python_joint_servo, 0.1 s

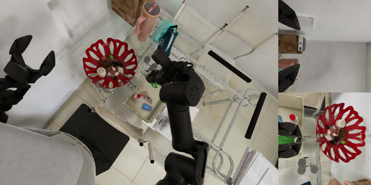R joints -60 -29 53 -94 10 53 85, 514 -66 203, 0 42 -91, 100 -2 0, 12. L joints 66 21 13 -141 18 -35 12, 304 313 375, 96 3 29, 2 -100 3, 92. Camera 241 -66 855, 26 -2 -97, 58 -80 17
right.servo_j([-1.041, -0.500, 0.931, -1.643, 0.178, 0.931, 1.485])
right.gripper.move(0.012)
left.servo_j([1.145, 0.370, 0.221, -2.468, 0.318, -0.606, 0.211])
left.gripper.move(0.092)

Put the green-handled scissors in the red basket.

right.servo_j([-1.060, -0.376, 0.982, -1.677, 0.210, 1.049, 1.454])
right.gripper.move(0.000)
